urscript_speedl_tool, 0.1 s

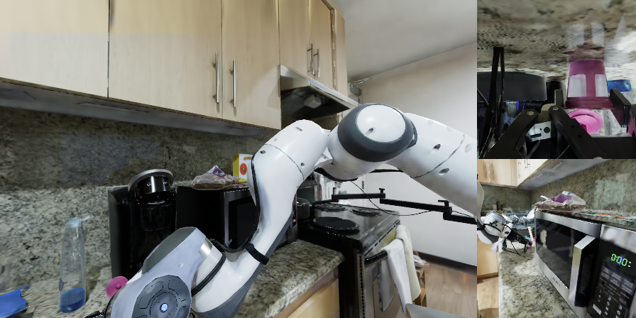R -293 334 477, -57 46 68, -77 -1 -64, 51. Camera 373, 0 -4 100, 100 2 0

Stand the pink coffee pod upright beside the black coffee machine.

speedl(in_tool([0.000, 0.000, 0.000, 0.00, 0.00, 0.00]), a=5)
rq_move(222)
